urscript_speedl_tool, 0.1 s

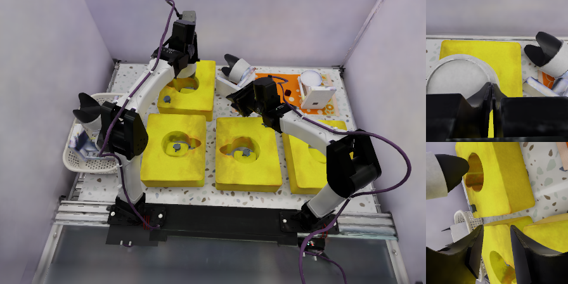R 67 720 564, -41 51 76, 50 82 -29, 36. L -88 638 718, 6 48 88, 100 -4 -5, 3. Camera 893, -1 88 47, 100 1 0

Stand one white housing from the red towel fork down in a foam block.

speedl(in_tool([0.000, 0.000, 0.000, 0.00, 0.00, 0.00]), a=5) # right
rq_move(150) # right
speedl(in_tool([-0.006, 0.000, 0.001, 0.00, -0.04, 0.00]), a=5) # left
rq_move(255) # left
